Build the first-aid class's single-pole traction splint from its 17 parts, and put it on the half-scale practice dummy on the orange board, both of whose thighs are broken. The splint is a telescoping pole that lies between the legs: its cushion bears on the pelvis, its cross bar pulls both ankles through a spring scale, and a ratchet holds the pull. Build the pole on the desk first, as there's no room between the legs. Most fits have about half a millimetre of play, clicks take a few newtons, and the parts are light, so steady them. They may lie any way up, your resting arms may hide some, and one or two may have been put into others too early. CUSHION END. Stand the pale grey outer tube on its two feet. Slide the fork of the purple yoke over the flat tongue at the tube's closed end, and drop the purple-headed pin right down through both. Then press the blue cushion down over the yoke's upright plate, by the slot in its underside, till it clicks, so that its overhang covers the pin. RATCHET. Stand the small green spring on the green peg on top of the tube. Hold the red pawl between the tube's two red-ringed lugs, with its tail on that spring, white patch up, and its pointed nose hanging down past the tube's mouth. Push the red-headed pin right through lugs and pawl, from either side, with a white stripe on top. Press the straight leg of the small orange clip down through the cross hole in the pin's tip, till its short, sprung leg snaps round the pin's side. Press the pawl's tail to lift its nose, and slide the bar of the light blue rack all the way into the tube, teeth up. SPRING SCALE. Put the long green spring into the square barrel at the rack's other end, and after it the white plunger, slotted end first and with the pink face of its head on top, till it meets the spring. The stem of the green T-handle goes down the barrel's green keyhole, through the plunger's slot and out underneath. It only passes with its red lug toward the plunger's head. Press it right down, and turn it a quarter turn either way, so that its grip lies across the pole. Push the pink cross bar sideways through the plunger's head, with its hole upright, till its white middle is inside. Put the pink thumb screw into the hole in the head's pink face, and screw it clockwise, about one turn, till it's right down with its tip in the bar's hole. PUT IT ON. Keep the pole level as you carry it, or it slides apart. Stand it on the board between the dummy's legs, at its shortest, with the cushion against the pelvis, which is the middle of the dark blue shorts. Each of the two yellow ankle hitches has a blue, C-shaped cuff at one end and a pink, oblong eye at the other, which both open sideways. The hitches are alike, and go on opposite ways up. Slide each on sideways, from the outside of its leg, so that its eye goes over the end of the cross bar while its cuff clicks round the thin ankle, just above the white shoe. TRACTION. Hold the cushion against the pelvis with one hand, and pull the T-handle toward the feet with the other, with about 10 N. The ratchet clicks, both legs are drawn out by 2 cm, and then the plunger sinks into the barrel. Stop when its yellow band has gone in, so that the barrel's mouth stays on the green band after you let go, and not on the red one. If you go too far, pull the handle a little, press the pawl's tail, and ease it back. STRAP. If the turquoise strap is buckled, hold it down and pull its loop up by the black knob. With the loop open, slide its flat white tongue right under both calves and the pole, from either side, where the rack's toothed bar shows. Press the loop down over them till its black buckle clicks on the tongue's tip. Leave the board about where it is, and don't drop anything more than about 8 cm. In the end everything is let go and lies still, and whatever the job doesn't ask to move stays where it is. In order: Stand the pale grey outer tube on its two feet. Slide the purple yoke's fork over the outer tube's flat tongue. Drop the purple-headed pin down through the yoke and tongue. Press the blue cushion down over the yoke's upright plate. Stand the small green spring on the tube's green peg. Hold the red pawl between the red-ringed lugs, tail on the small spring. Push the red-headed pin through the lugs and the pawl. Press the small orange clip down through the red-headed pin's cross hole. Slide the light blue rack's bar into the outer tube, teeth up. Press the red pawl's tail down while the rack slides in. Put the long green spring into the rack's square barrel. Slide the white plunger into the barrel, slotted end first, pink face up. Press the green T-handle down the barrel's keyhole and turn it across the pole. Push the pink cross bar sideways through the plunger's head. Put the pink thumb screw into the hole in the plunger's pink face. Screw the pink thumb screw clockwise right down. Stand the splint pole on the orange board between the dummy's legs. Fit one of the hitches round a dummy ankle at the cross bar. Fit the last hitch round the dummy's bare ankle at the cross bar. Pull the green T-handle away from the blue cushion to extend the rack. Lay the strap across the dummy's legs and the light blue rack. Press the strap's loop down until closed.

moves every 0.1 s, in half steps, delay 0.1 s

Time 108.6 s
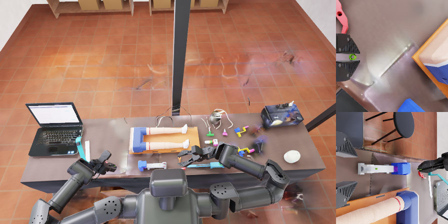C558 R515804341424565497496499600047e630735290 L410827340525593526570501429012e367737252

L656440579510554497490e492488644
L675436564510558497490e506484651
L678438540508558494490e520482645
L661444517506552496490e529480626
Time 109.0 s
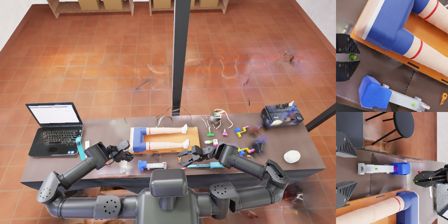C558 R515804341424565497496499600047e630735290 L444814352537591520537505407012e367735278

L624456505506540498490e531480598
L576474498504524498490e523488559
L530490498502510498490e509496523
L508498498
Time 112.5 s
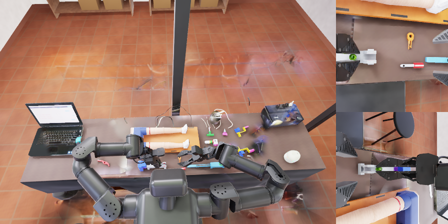C558 R515804341424565497496499600047e630735290 L485823340533594503504502400012e391728320

L502508500
L502504500
L500502500
hold
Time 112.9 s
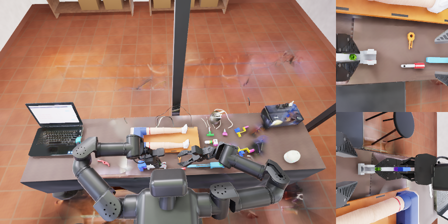C558 R515804341424565497496499600047e630735290 L485824340533594503505502400012e391729320

hold
hold
L502500498500500500514
L500500498500500500509
L500500500500500500507
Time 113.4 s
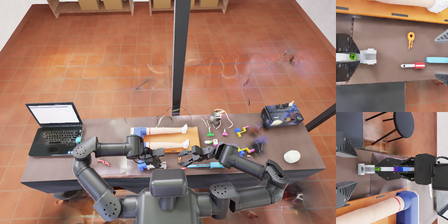C558 R515804341424565497496499600047e630735290 L485824340533594503505501400018e391729320

hold
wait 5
L496486500
L492472500
L488448501
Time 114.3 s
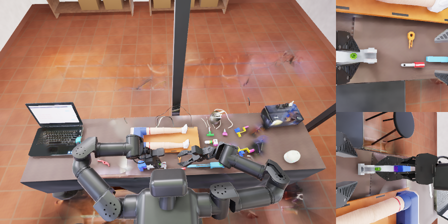C558 R515804341424565497496499600047e630735290 L484822339533594502505501400019e390727319

L484432501
L488420505502502500536
L494414506502502500536
L500444508504500500528
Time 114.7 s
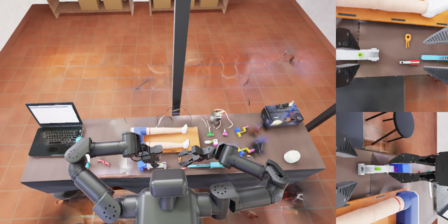C558 R515804341424565497496499600047e630735290 L482807339533594501504500400044e387721316

L500480508504500500511
hold
hold
hold
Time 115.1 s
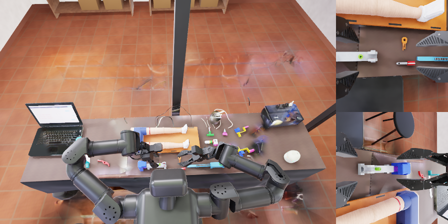C558 R515804341424565497496499600047e630735290 L482805340533594502504501400054e387719314

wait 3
L500498508500498498500e498500498
L500494532502494494500e492500492
L496488566505490486500e483502483
L483482595509490482500e475504473
L460482614511488481500e470506464
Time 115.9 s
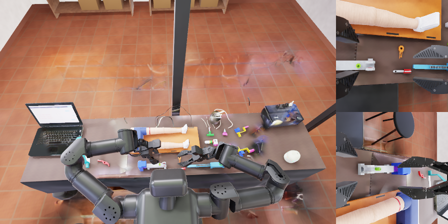C558 R515804341424565497496499600047e630735290 L481803351540591507508504400054e384719311

L437482621515490483500e466506458
L408486615517494487500e464510454
L382494598516500493500e465512450
L358508576514502499500e465516448
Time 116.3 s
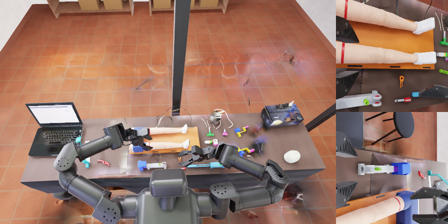C558 R515804341424565497496499600047e630735290 L464799373549585518510515402054e377721302

L341522545510506507500e469518446
L333536515505510514500e473520448
L338546489501512518500e477520453
L353550470497512518500e480518457
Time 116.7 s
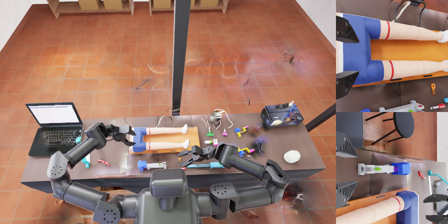C558 R515804341424565497496499600047e630735290 L432806377543588519500521402054e372725292

L374546461493510516500e486516465
L404536465493508514500e489514473
L441522477496504508500e495508486
L478508491e498502494
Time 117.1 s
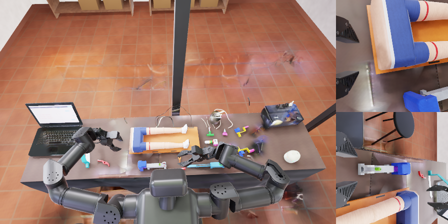C558 R515804341424565497496499600047e630735290 L412813370535593512492516402054e369727287

L494502500
hold
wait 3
L453512487500502506500e495508486
L343546439491504520500e486530455
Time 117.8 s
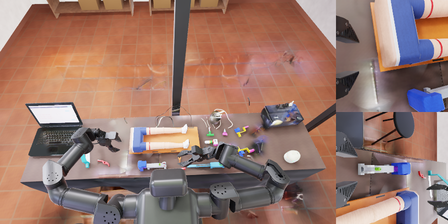C558 R515804341424565497496499600047e630735290 L408814369533594512490516402054e368729283

L256578378478502531500e482546431
L291572370477498527500e487540439
L406534431487498511500e496518472
L483504487
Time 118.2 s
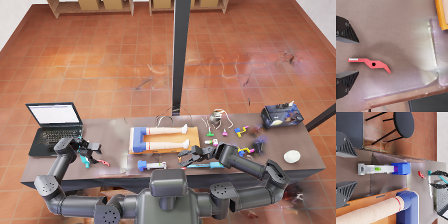C558 R515804341424565497496499600047e630735290 L371826348517598499487501401054e366735275

L502496504
hold
hold
hold
L502510500500500500466
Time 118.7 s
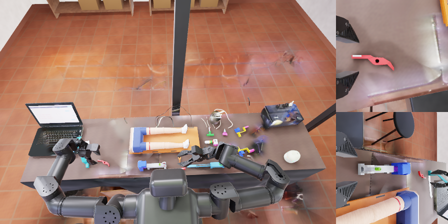C558 R515804341424565497496499600047e630735290 L371826349517598499487501401054e366735275

L502520500500500500466
L502526496498500500474
L502526496498500500490
L502522498
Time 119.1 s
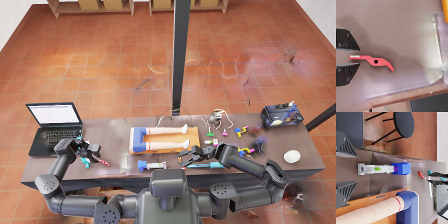C558 R515804341424565497496499600047e630735290 L372830349518598499487501401022e366735277

L502520496
L502518496
L502518498
L502516500
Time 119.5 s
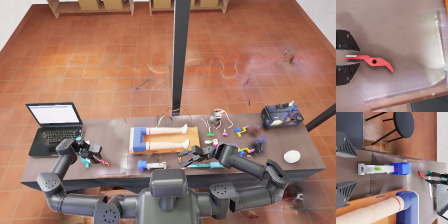C558 R515804341424565497496499600047e630735290 L373833349518598499487501401022e367734278

L502514498
L500512496
L500510498
L500506498
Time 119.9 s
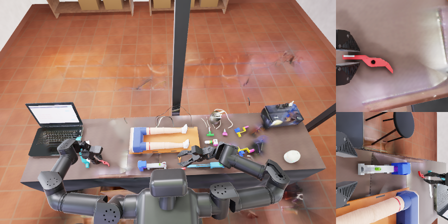C558 R515804341424565497496499600047e630735290 L373836349518598499487501401022e367734279

L500504500500500500486
L500502500500500500486
L500502498500500500490
hold
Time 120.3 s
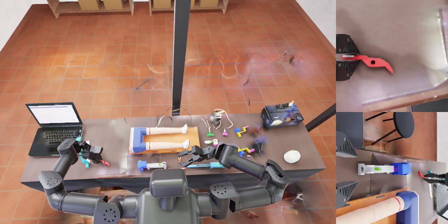C558 R515804341424565497496499600047e630735290 L373836349518598499486501401008e367734279

hold
hold
hold
L500500500500500500492
L500500500500500500492
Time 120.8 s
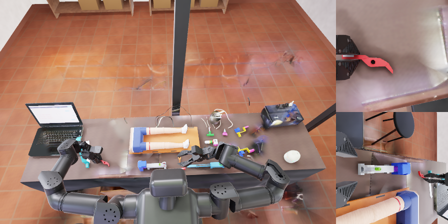C558 R515804341424565497496499600047e630735290 L373836349518598499486501401008e367734279

L500500500500500500493
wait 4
L500496500
L500490500
L500476500
L500464504
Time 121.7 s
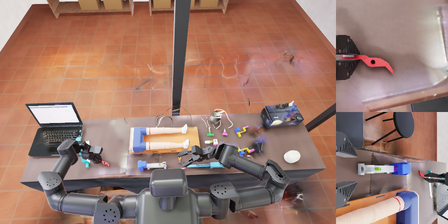C558 R515804341424565497496499600047e630735290 L373834348518598498486500401008e367735278

L502474508
L502488508
L500496504
L500496504
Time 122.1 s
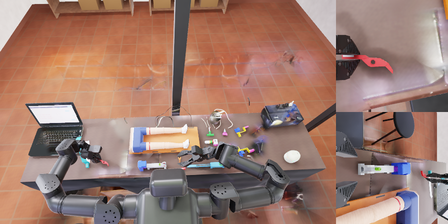C558 R515804341424565497496499600047e630735290 L373831348518598499486501401008e366735277

L500496504
L500496504
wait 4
L527484527510510499493e502496506
L599440592532534494493e505482522
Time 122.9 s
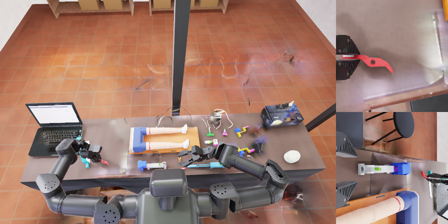C558 R515804341424565497496499600047e630735290 L374830350518598501485503401008e367733278

L690386643555562485493e510464543
L751346638565576480493e513454553
L746350584557572479493e516456545
L675396532535552486493e510468529
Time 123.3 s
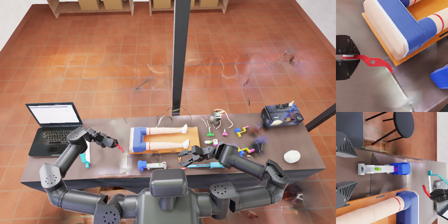C558 R515804341424565497496499600047e630735290 L418804375537589527447544428008e369728285

L574456504514522495493e505488512
L516494499
L500504498
L502502498
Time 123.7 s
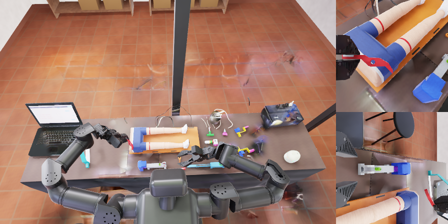C558 R515804341424565497496499600047e630735290 L427798376541586529441550436008e370725288

hold
L520500499500502496493e500502502
L568498500505502488493e502506508
L628494497507504476493e505512514
L675486482510506468493e507518520
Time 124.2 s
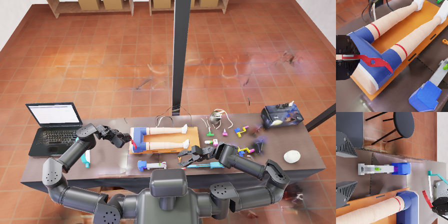C558 R515804341424565497496499600047e630735290 L440797377549581532446557438008e370726289

L692478466510506464493e507524522
L689470448508506464493e507526522
L665466443506504468493e507528518
L627466447505504474493e505524514
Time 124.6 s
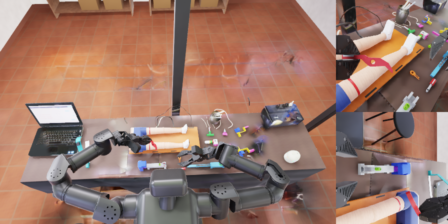C558 R515804341424565497496499600047e630735290 L476791370567564537461573443008e371730293

L578476460503502482493e504516508
L531492480500502492493e500506502
L506500494
L500500500
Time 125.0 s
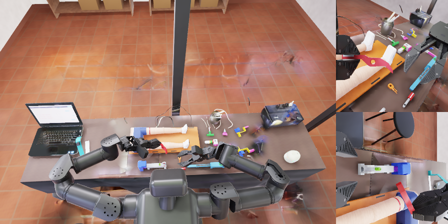C558 R515804341424565497496499600047e630735290 L486788366572558536466576445008e372732294

hold
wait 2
R496498498502502502500e500500498
R481498489502502508500e500502498
R463494476499504514500e500504498
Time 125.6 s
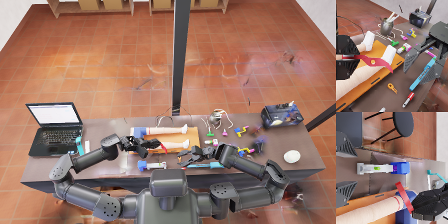C558 R513803341422563499497498600047e630736290 L486788366573558536466576445008e372732294

R448490465499508522500e500508498
R436480456496510530500e500510498
R435472450492516536500e500512496
R436458454488524539500e500512496
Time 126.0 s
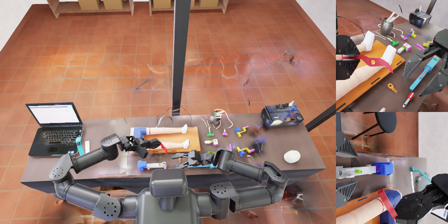C558 R501798335411546507507498600047e630737289 L486788366573558536466576445008e372732294

R446446459482530541500e500512494
R461440472478536543500e500510494
R483440485472542541500e500510494
R504448498466546536500e500508492
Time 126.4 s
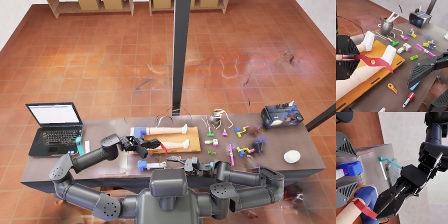C558 R494786331406520528531518593047e630740287 L486788366573558536466576445008e372732294

R523458511464550532500e500508492
R541476518460550528500e500506492
R551494517461546522500e500506492
R555508517463542516500e500504492
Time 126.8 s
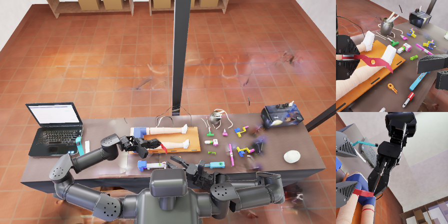C558 R502780336418513556555548568047e630741286 L486788366573558536466576445008e372732294

R549514513467534512500e500504494
R540516506473526509500e500502496
R524510503484516505500e500502498
R508504498494506502500e500502500
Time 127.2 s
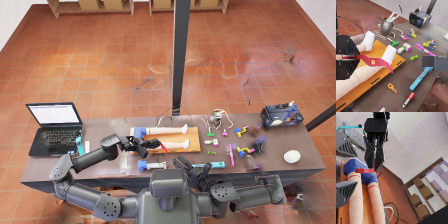C558 R511782339430520569563562547047e630742285 L486788366573558536466576445008e372732294

hold
hold
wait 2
R494500506e495506514
R481504521500500504500e483520549
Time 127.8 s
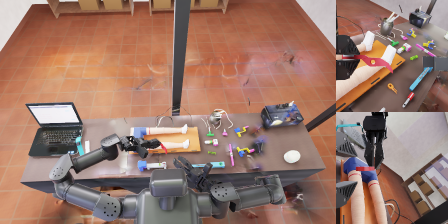C558 R511783339430520569563563545047e629743288 L486788366573558536466576445008e372732294

R466508536e465530590
R451512545e447528619
R445510545e433516627
R450506539502496498500e434504609
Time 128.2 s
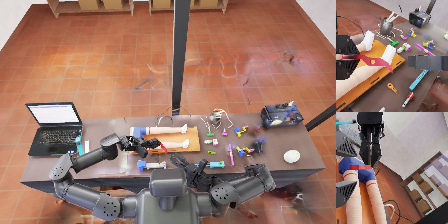C558 R503785347431519569562564544047e622747304 L486788366573558536466576445008e372732294

R465506526e454494570
R483500511e478496531
R496502504
hold
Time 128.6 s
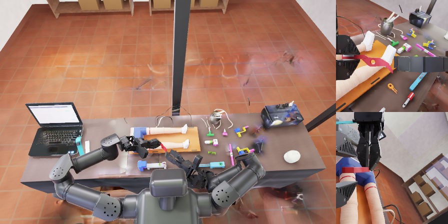C558 R498786350430520568562564546047e615747316 L486788366573558536466576445008e372732294

hold
hold
R496504506502500500478
R491506510502498500478
R489506509500498502483
